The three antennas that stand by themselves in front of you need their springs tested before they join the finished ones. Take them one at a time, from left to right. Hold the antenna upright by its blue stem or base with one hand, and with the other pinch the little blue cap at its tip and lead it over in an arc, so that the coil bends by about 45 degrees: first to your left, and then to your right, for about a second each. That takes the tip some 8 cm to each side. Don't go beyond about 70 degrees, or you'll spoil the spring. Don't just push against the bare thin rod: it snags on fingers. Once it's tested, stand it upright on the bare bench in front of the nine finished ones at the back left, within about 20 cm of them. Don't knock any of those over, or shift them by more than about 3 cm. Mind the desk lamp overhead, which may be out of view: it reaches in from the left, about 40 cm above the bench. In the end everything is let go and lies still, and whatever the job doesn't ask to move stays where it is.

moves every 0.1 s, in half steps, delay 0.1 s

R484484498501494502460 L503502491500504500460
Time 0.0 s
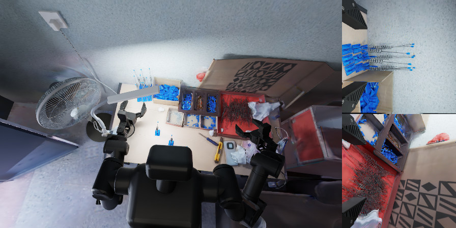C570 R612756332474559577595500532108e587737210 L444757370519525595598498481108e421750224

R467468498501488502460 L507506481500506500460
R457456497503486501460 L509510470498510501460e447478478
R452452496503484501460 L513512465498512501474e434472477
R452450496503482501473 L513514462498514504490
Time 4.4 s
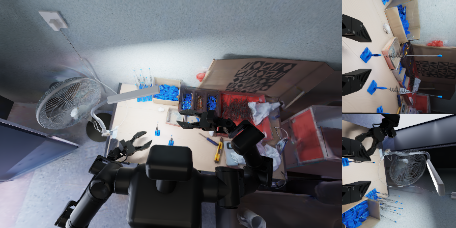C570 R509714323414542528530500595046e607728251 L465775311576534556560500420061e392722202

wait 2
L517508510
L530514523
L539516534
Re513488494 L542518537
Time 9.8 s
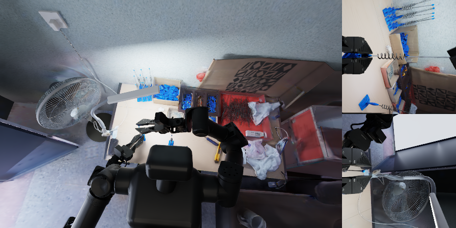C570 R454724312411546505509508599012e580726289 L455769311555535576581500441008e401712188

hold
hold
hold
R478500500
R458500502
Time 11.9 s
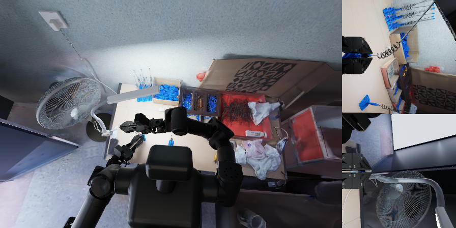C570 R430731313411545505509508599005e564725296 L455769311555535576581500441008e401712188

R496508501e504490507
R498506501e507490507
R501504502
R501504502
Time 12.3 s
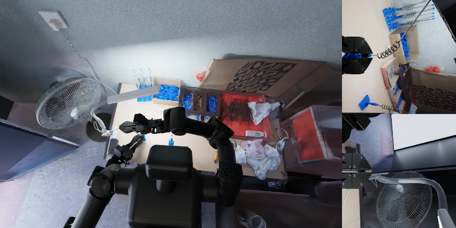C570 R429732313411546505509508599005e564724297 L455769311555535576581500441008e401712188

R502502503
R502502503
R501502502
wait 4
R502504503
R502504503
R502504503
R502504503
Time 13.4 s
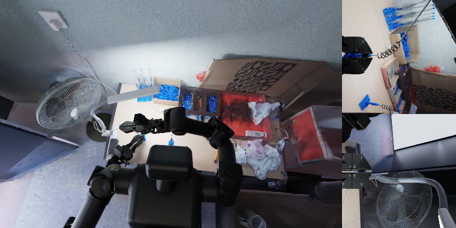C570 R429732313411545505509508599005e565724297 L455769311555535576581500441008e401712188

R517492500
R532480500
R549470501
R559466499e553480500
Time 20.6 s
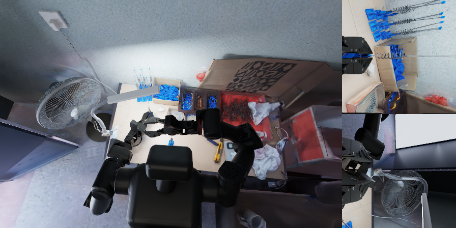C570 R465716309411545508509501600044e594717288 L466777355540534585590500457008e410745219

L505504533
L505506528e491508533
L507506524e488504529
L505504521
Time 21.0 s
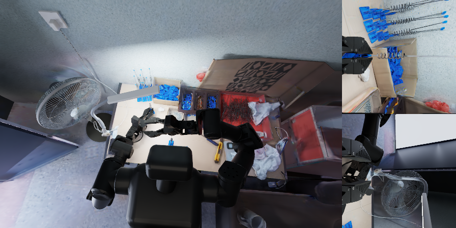C570 R465716309411545508509501600044e595717288 L467778361540534585591500458008e411748226

L504502517
L504502509
L505504504
L505506504
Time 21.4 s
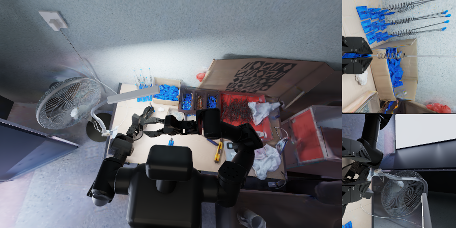C570 R465716309411545508509501600044e595717288 L467779364540534585591500458008e411749229

L504508507
L504508507
L505506504e491498508
L504502502500500500519e490498507
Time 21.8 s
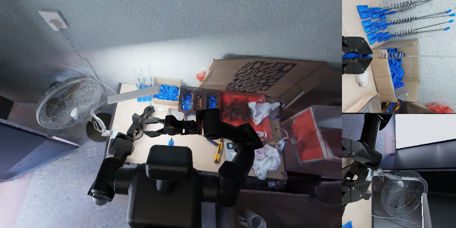C570 R465716309411545508509501600044e595717288 L467781365540534585591500458008e411749230

L503500501501500502519
L503500498500500500516
L502498499500500500506
hold
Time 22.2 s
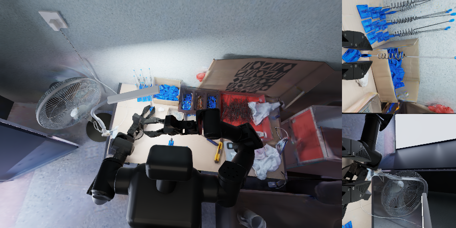C570 R465716309411545508509501600044e595717288 L467781366540534585591500458025e410749231

hold
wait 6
L492494481
L483486461
L479482444500502500500
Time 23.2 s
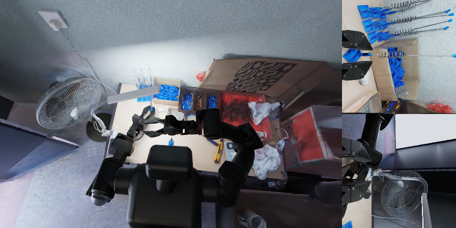C570 R465716309411545508509501600044e595717288 L467780363540534585591500458025e409748228

L482480437502504499500
L499486433502508499535
L514494431500512500535
L522496432500514500526
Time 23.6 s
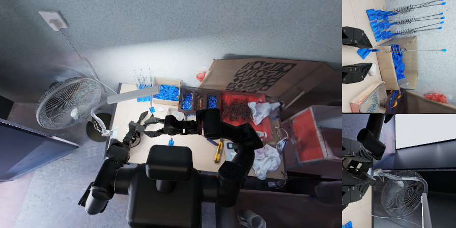C570 R465716309411545508509501600044e595717288 L465777350544533584589500454043e404742218

L526498434500514500509
L528500433500516500500
L529500432500516500500
L529500432498516501500
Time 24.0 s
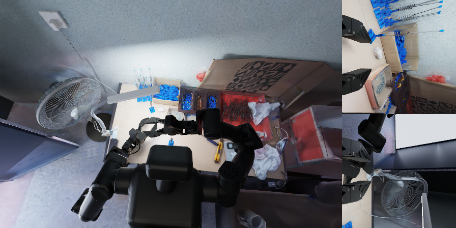C570 R465716309411545508509501600044e595717288 L470776337552533579583500445060e400735211

L532500433497516499500
L530498434500516500500
L529500432500514500500
L529500432499514498500
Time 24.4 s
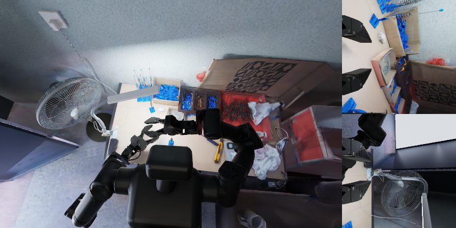C570 R465716309411545508509501600044e595717288 L476776323560534572577501436060e396729206

L531498431499516498500
L529498432500516500500
L528500433500516500500
L517500460499510498500
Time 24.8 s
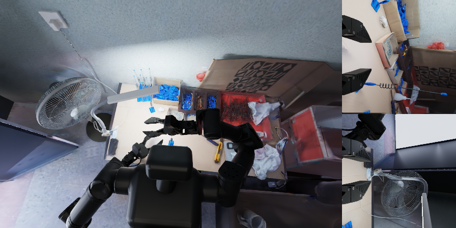C570 R465716309411545508509501600044e595717288 L482776310568534565569501428060e393724203

L515500466500508500500
L518500462500508500500
L518500459499508498500
L512498475500506500500
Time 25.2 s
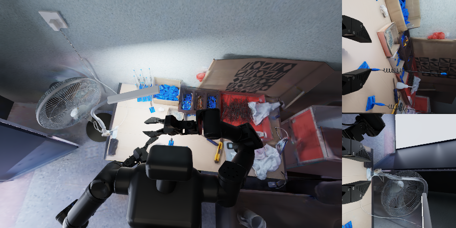C570 R465716309411545508509501600044e595717288 L486776302572534561565500424060e392721202

L510500479500506500500
L510498479
L508500480500504500500
L506500484500504500500
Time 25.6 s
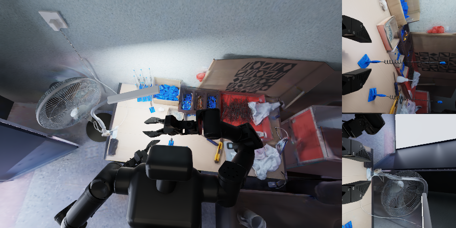C570 R465716309411545508509501600044e595717288 L488776297574534558562500422060e391719201

L506498487
L507500486500504500500
L507500486
L507498488500504500500
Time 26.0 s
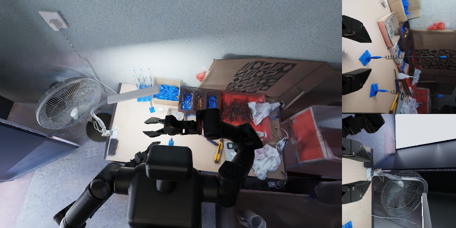C570 R465716309411545508509501600044e595717288 L489776294575534557560500420060e390718201

L503498493
hold
hold
hold
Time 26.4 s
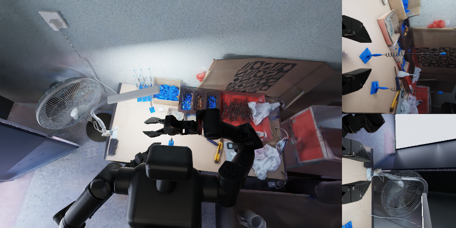C570 R465716309411545508509501600044e595717288 L490776293576534556559500419060e390718201

hold
L515506512
L527512523
L537514530
L541516533
L540514531
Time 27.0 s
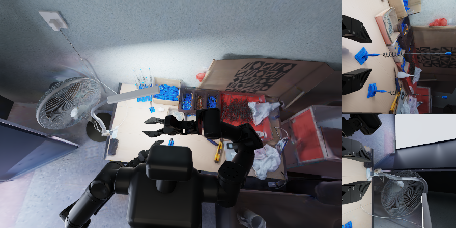C570 R465716309411545508509501600044e595717288 L495778298576534556559500419060e394724203

L533514528
L527512523500500500476
L525510519500500500476
L515506512500500500460
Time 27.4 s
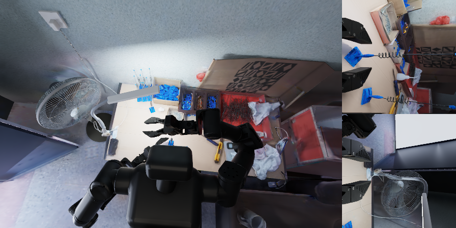C570 R465716309411545508509501600044e595717288 L501781303576534556559500419048e398731206

L505504504500500500460
L500504500500500500469
L502502499500500500486
L503502501500500500494
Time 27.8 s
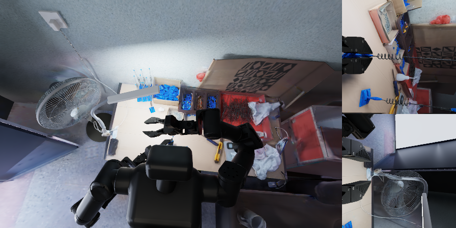C570 R465716309411545508509501600044e595717288 L502781304576534556559500419008e400733207

L503502501500500500493
L500502500500500500493
L487486502
L472472505500498500493
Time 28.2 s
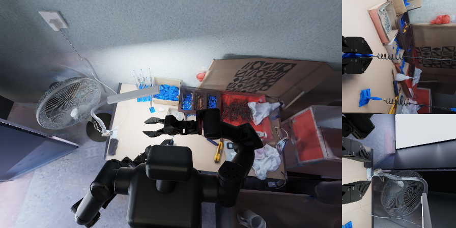C570 R465716309411545508509501600044e595717288 L502781304576534556559500419008e399732207

L452472508500492500493
L439486510500488500493
L433492511500486500493
L433494511500486500493
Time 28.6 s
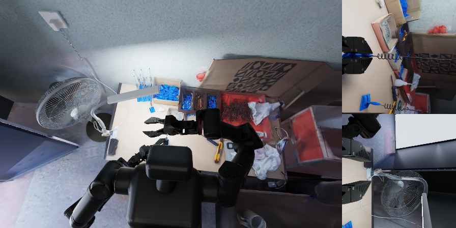C570 R465716309411545508509501600044e595717288 L492777305573534560564499423008e396727204

L433494511501488502493
L432496510501488502493
L432494510500486500493
L432498510500486500493
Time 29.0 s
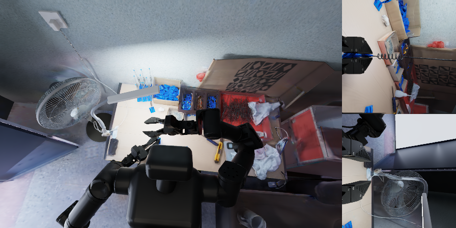C570 R465716309411545508509501600044e595717288 L479776307567534566571499429008e393721200

L433492511501488502493
L435490510501488502493
L460490508501492502493
L468488507500494500493
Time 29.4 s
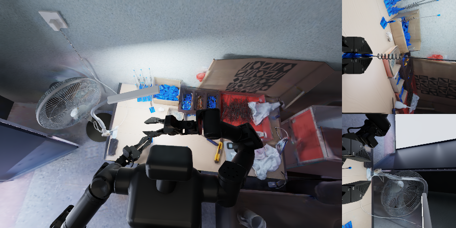C570 R465716309411545508509501600044e595717288 L466775309561534572576500435008e391715197

L467482508500492500493
L467482505502494499493
L475484505502494499493
L470482506500494500493
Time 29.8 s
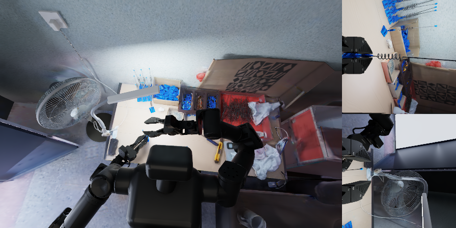C570 R465716309411545508509501600044e595717288 L460772310558534574579500439008e391712195

L463476506500492500493
L476484504
L494492502
L499494503
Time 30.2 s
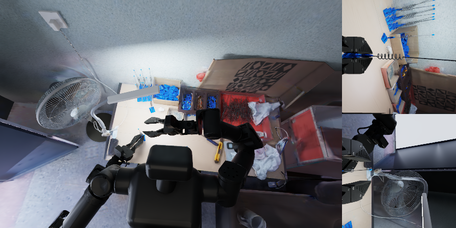C570 R465716309411545508509501600044e595717288 L455770311555534576581500442008e391708194

L499496503
hold
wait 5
R483510500500500500482
R468520500500500500482
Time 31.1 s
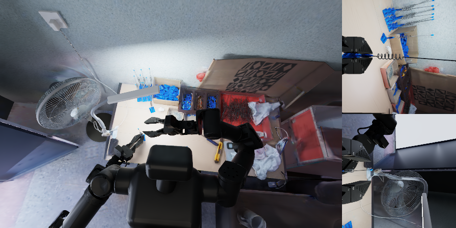C570 R464716310411545508510501600043e594718288 L455769311555534576581500442008e391708194

R456528496499500498486
R452528496499500498494
R458524495
R466520496
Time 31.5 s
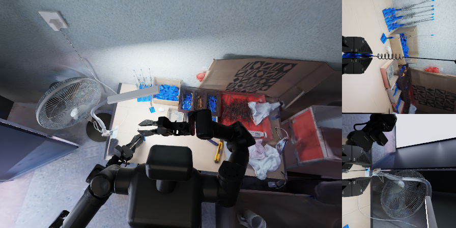C570 R456721310411546509510501599027e587721290 L455769311555534576581500442008e391709194

R480512499498500501474
R492504498498500501474
R497502499500500500483
hold
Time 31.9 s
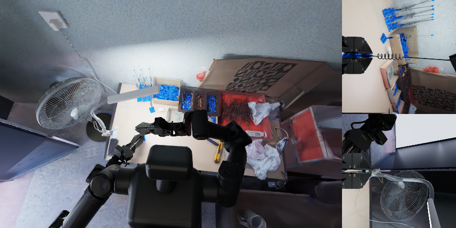C570 R453723310411545508510501599005e584723290 L455769311555534576581500442008e391709194

hold
hold
R478500500
R456502503
R440508504
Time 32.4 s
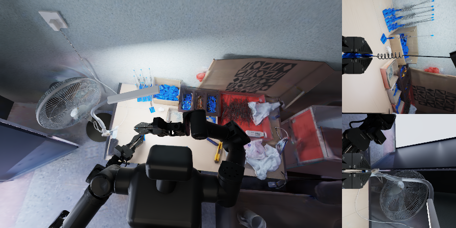C570 R450723310411545509510501599005e581723291 L455769311555534577581500442008e391709194

R434512506
R460510501e456508510
R466514499
R461518502
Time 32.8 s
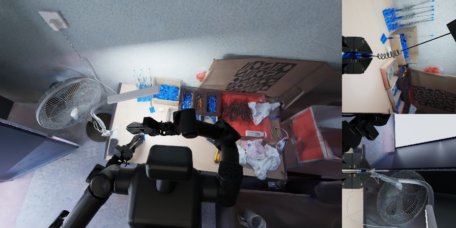C570 R440725311411545509510501599005e571725294 L455769311555534577581500442008e391709194

R461520500
R477512498
R483512500
R481514501
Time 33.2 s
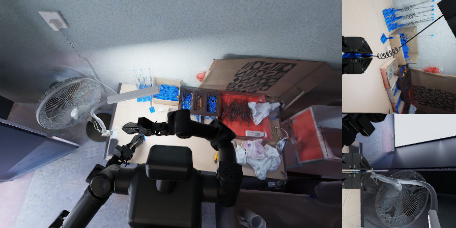C570 R434728311411545509510501599005e567726295 L455769311555534576581500442008e391709194

R483514500e495490511
R487512499e501486512
R491510501
R492510503
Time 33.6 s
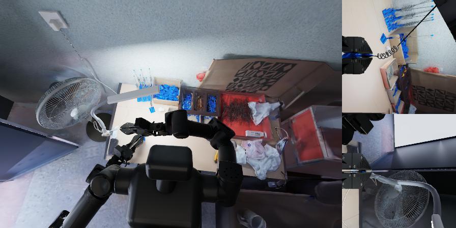C570 R431730311411545508510501600005e566725296 L455769311555534577581500442008e391709194

R491510501
R491510501
R493510500
R496506501e501490509
